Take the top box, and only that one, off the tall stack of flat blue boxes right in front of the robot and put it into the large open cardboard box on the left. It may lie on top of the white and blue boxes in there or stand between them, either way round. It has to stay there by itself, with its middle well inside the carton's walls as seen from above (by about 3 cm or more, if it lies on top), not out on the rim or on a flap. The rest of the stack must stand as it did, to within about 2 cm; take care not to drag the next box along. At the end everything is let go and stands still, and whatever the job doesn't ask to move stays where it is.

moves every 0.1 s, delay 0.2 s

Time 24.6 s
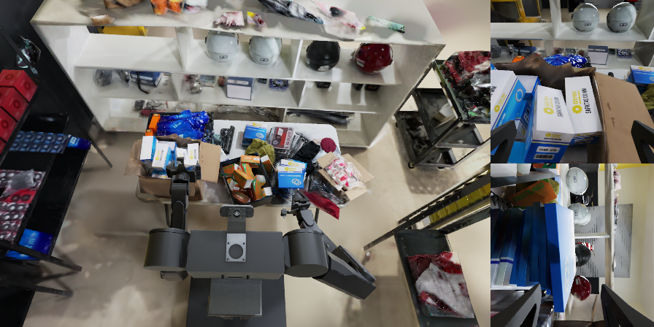C560 R570815390475512596504401513051e618771289 L441771405497533594600502503099e431798296

R494497512505497498500
R493498511505497498500
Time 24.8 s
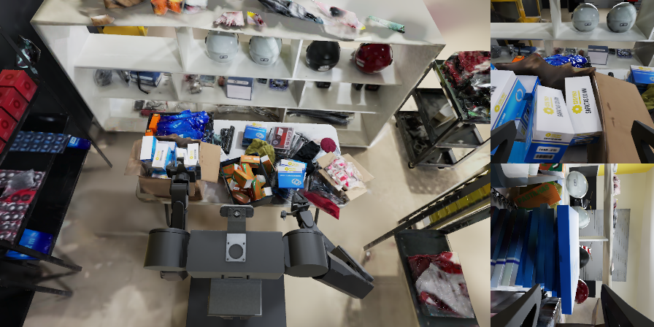C560 R570817390473510596501401511051e617772290 L441771405497533594600502503099e431798296

R491497510506496499500
R492496511505497499500
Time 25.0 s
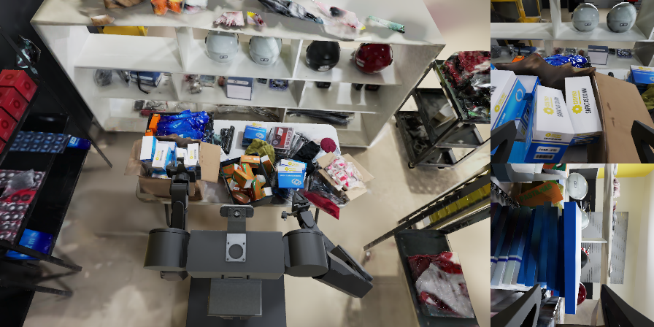C560 R570818390472510595499400510051e617772290 L441771405497533594600502503099e431798296

R493494511504499500500
R492490511504499501500
